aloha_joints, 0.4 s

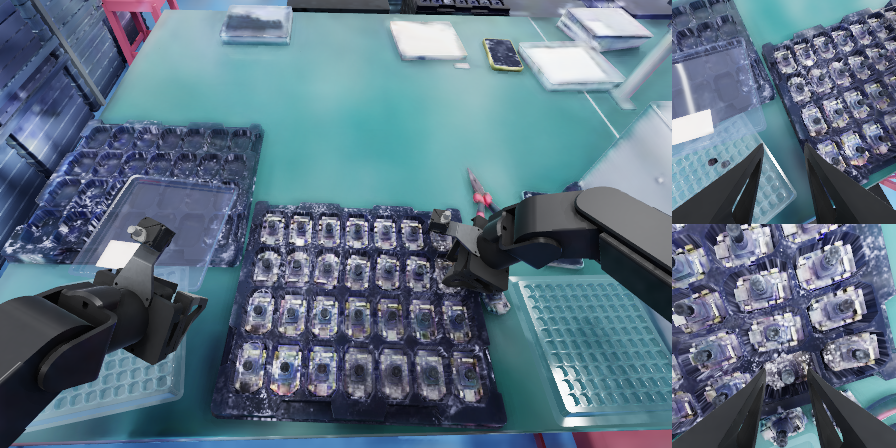R joints -63 29 81 -39 -49 53 35, 558 -234 37, 12 32 -94, 93 -36 -1, 46. L joints 53 -43 -80 102 67 33 -43, 484 161 115, 53 -25 -81, -43 -90 0, 46. Camera 330 -21 518, 55 -4 -83, -2 -100 3
[0.925, -0.753, -1.398, 1.780, 1.166, 0.579, -0.747, 0.46, -1.093, 0.509, 1.407, -0.689, -0.852, 0.920, 0.607, 0.46]

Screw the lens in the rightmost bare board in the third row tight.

[0.925, -0.753, -1.398, 1.780, 1.166, 0.579, -0.747, 0.47, -1.099, 0.501, 1.411, -0.674, -0.839, 0.917, 0.595, 0.42]
